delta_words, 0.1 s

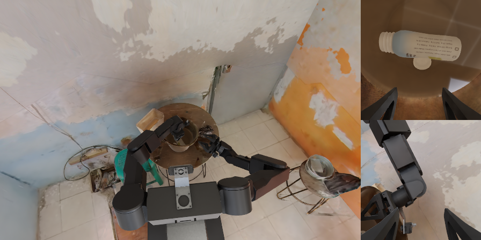R 105 1062 579, -87 -37 32, 47 -81 35, 57. L -65 1203 676, -10 99 -8, 59 -1 -81, 56. Camera 1325, -2 83 56, 100 3 0

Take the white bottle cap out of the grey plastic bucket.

R left 1 down 2 tipaway 2 ccw 1 tipright 1 open 1 L right 5 down 5 away 1 tipnear 2 tipleft 2 open 1
